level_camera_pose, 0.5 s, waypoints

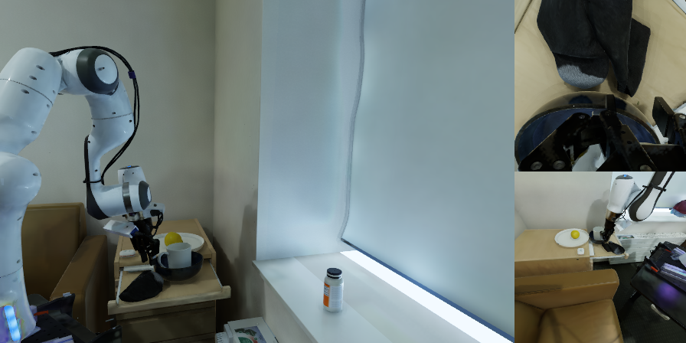R -386 471 1173, 10 98 14, -81 0 58, 39. Camera 553, 0 13 99, 100 0 0
R403618543510598514419500558039

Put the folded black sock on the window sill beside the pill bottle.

R402621542513597518419500558039
